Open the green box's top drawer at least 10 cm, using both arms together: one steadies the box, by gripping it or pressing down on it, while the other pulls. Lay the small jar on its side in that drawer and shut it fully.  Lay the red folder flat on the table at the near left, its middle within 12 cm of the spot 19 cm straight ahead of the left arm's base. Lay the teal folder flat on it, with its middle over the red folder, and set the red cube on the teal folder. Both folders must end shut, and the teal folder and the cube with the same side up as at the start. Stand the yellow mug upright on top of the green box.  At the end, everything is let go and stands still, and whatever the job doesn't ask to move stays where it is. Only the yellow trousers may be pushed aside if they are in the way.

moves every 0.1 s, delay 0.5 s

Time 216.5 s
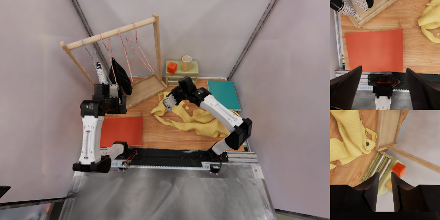C559 R509666386443567548453426548026 L426663352501580560600501497087

R542494507495517496500
R542496506495517496500
R543502505494517496500
R552499508493520496500
R543498507495517497500
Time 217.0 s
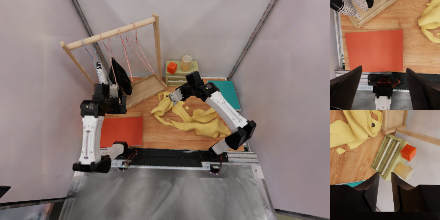C559 R523661389454571553460430560026 L426663352501580560600501497087

R542499506495516497500
R542506505493516497500
R551505507493519498500
R542505507494516498500
R541507506494516498500
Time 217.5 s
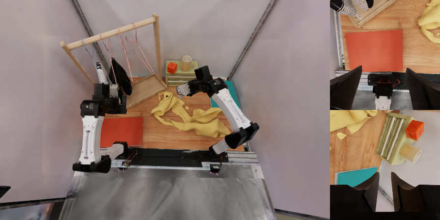C559 R538655393465572560471431567026 L426663352501580560600501497087

R541509506493516498500
R549508507493518498500
R541508507493516499500
R541511504493514499500
R542513503493514499500
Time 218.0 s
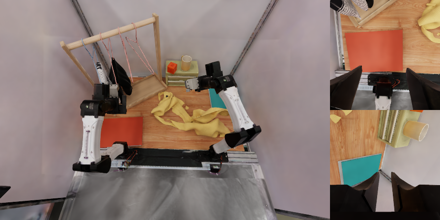C559 R553652395475572564483431571026 L426663352501580560600501497087

R550514503493515499500
R552515502494515500500
R550516501494513500500
R548517501494511500500
R547520499495509500500
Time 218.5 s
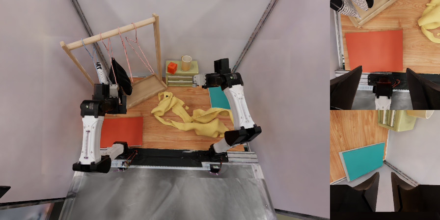C559 R567650397484573567495432573026 L426663352501580560600501497087

R547524499495507500500
R546526498495506501500
R532519499497503500500
R530516499499502500500
R531518498500501500500
